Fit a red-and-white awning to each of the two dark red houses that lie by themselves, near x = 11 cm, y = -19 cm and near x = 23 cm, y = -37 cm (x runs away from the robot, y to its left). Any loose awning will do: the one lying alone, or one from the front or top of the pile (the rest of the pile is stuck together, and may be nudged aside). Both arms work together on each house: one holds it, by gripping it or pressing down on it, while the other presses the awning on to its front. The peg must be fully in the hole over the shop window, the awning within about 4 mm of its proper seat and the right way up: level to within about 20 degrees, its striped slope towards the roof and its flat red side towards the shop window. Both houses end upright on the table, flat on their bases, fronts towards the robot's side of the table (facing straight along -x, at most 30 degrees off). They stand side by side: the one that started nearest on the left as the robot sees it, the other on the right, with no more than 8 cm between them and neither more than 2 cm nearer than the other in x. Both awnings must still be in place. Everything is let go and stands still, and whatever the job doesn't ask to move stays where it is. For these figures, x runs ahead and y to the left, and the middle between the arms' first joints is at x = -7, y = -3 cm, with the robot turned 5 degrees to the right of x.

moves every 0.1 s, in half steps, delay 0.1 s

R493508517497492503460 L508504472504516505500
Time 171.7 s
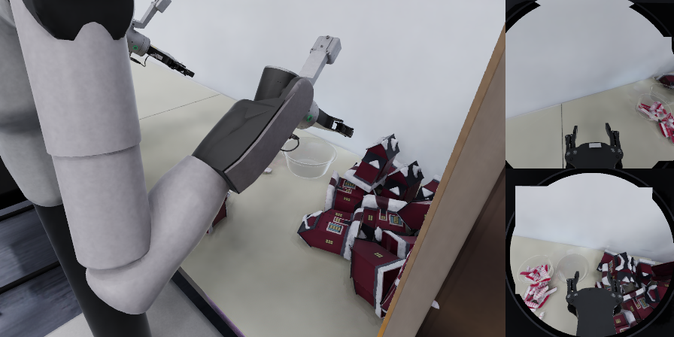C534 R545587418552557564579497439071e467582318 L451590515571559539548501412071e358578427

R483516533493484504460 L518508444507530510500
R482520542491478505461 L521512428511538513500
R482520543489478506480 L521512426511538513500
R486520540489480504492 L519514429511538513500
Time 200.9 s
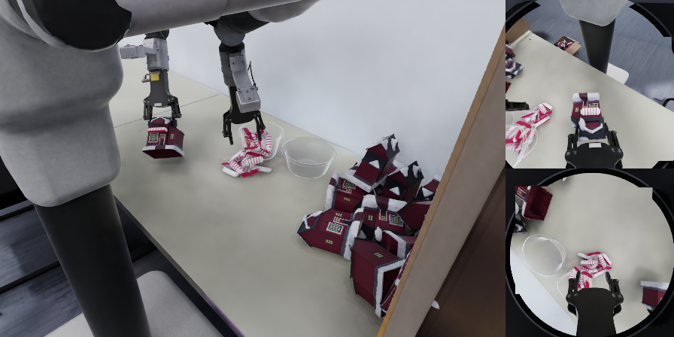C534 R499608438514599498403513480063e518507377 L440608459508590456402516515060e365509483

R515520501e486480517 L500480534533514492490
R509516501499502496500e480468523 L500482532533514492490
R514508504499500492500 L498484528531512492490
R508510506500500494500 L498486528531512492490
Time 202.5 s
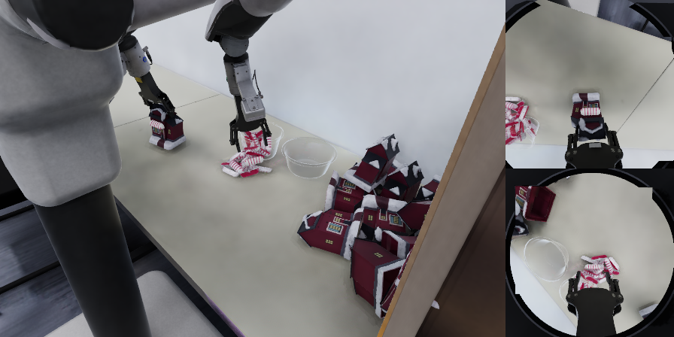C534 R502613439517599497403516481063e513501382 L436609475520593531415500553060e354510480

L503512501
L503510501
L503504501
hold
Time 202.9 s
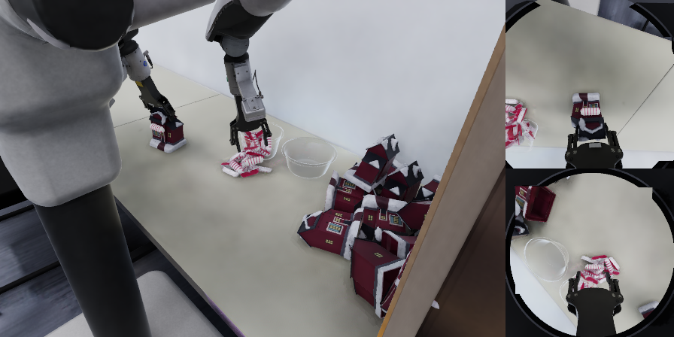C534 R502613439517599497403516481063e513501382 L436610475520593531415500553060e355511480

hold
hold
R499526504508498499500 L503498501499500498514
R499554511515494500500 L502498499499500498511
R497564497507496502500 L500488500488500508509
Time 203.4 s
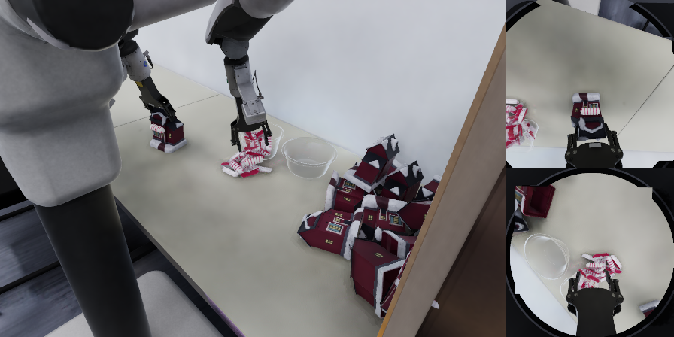C534 R503617441518598504404519480063e514503382 L436610475520593531415501553069e355510480

R497556490 L499476498478500516500
R503530495 L508456512479500513500
R499512496 L507454510480500510500
L507458510486500509500
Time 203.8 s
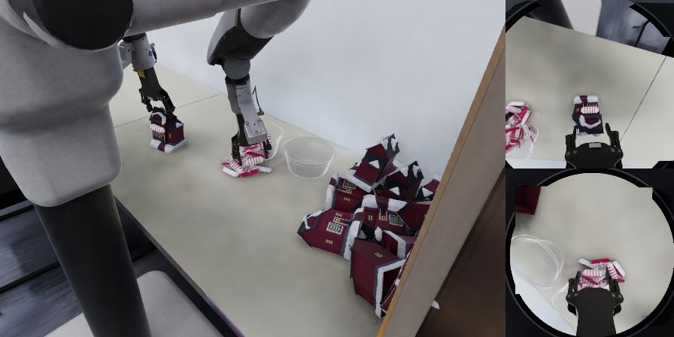C534 R503623440517598505404518480063e515508382 L435605474509599513415501553070e356508480

Re505512494 L507466510489500506500
Re505512494 L508474506
L508478506
L506482500
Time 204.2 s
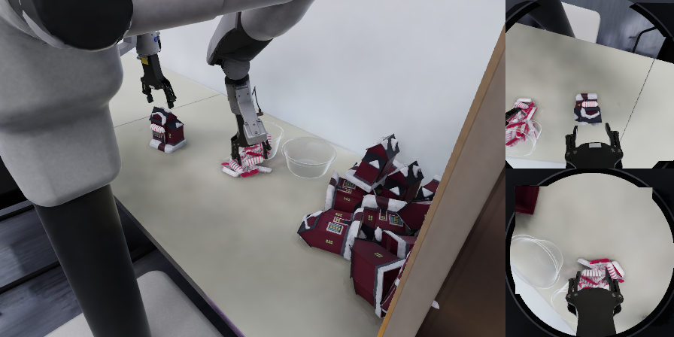C534 R502624440517598504404517480063e515509382 L436599475506599509415501553070e357506481

L506484500
L504486499e506480500
L504484499e506476500
L502486499
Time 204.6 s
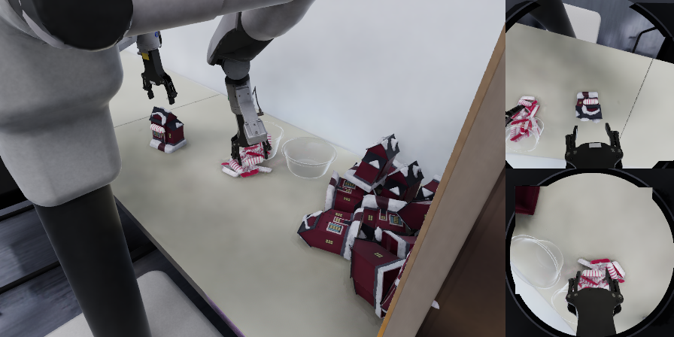C534 R503624440517598504404517480063e515509381 L437597475506599509415501553070e357504481

L502492499
hold
hold
hold
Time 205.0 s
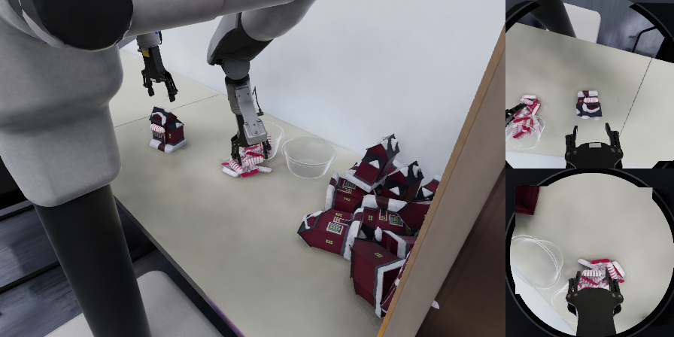C534 R503624440517598504404518480063e515510381 L437596475507599509415501553070e357503480

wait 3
R500500500500500500477 L506492494487498492500
R500500500500500500477 L513484488473496481500
R499490496500500500484 L520482491469492474500
R496478495500500500490 L526484490469490474500
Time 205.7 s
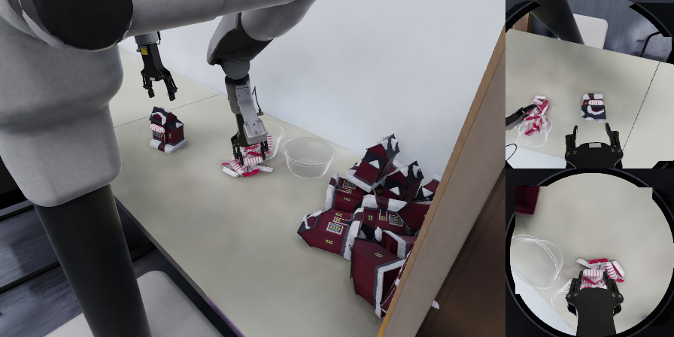C534 R503623440517598504404518480050e515509381 L439594471517598493416518551070e353504479

R494468494500500500490 L533492479469490476500
R492464496500500500491 L539500471469492476500
R495464497501510502490 L544506461470494478500
R496464499501520504490 L547508456471494480500
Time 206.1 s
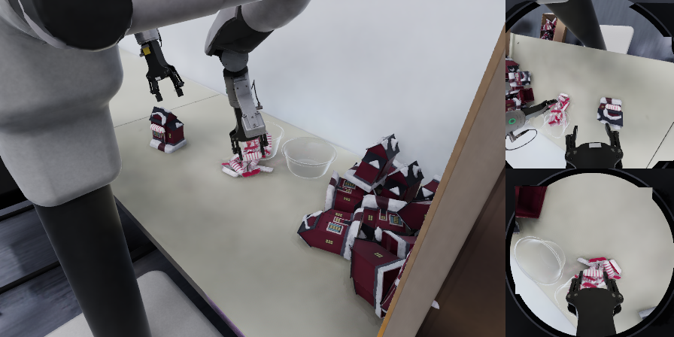C534 R501617438516599503403517483050e516505380 L448593465535590473419543540070e350506477

R498474501503516501490 L535506466481496487500
R497472503503514501490 L535508464484496488500
R492470502501518504490 L547506456479496486500
R495464506501520502490 L549510451479496486500
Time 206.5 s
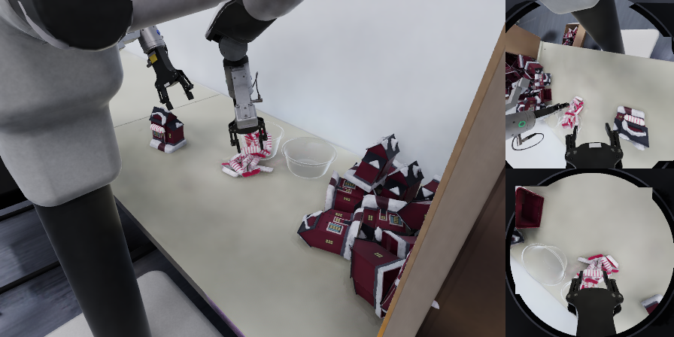C534 R500612438515599501401515497050e516501379 L456593456545581461423557530070e353508479

R495468506501518502490 L550510453481496487500e531526513
R496472508503516501490 L551510448481496485500e531530513
R497474505503518501490 L553510448479496486500
R499482503500512500490 L533510464485498492500
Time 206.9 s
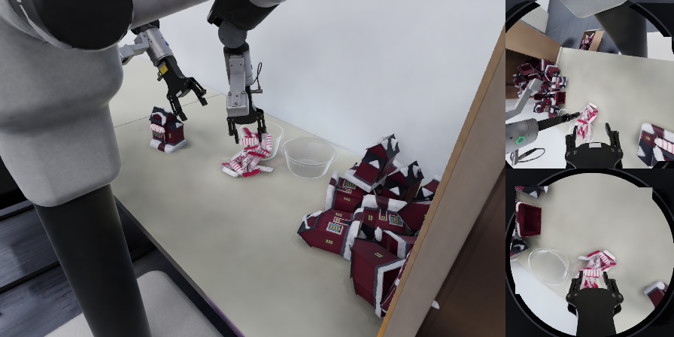C534 R499606439513599500401513510050e515497379 L467595445554569452429568519070e360512482

R508488504500510500490 L535508466486498490500
R514492504501516502490 L547506458483496486500
R521490506501520502490e510506491 L550510446481498487500
R518492505500512500490e510508491 L535508464487498492500
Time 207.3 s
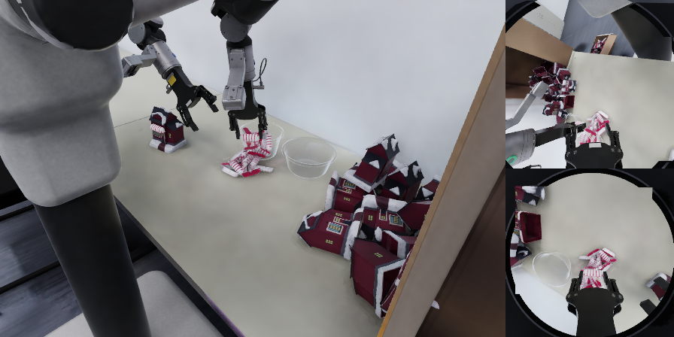C534 R502604439512599498403512520050e515496378 L475596437560558446435576509070e367517484

R523496505501512504490 L535510464484498490500e528538502
R533496506501518504490 L547506458481496485500e534550500
R545494509501522504490 L550510446478496484500
R547494508501520502490 L550512446479490494500
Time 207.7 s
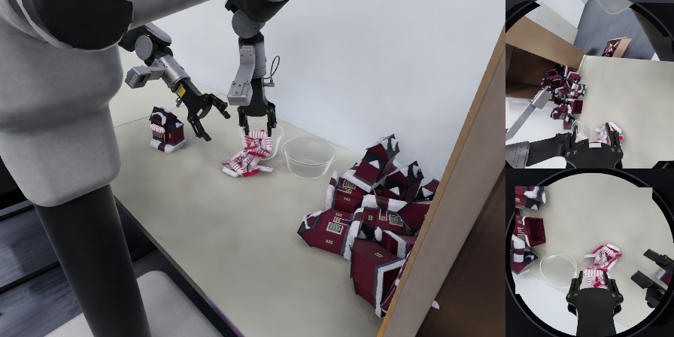C534 R508603441510600498405510531050e517497377 L484597428566545441442582498070e374524484

R549496508501520502490 L551514448481486506500
R548496506501520502490 L552508446480486509500
R537498505499520503490 L551508444482488508500
R528498504499520503490 L549510444482488508500
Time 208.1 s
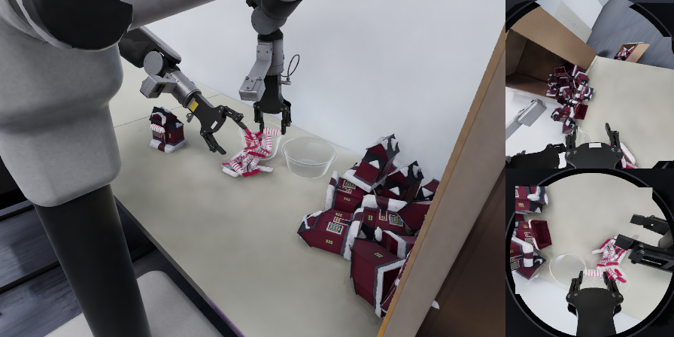C534 R517602442507600497411508544050e518498376 L494599418570541442439577481070e383531483

R523498505501518502490 L551510444482486508500e540550481
R516498503501512502490e505510494 L538508461487490506500e524540484
R509498501501512502490e506510494 L535506459485490507500
R503496501501516504490 L545508456484488509500
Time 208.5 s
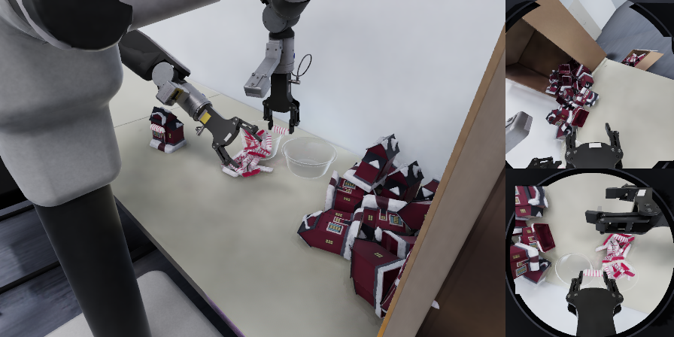C534 R520602442506600496415507553050e518499376 L502601409573539443437570467070e391539480

R505496503501520504490 L551508442482488510500
R505496503501514502490 L539506458487490506500
R506496500500514500490 L538506461487488504500e525542473
R504496501501518502490 L547510458483486507500e528550464
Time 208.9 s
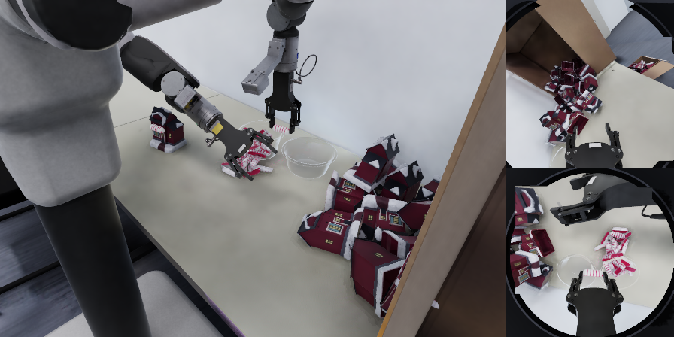C534 R520601442503600496422505562050e518500375 L510603400575537445436563456070e399546475

R507494502501520502490 L551510444480484510500
R507494502501512502490 L531506465487490506500
R507494502501514502490 L531506465485490507500
R506494500501520502490 L545512463480482510500
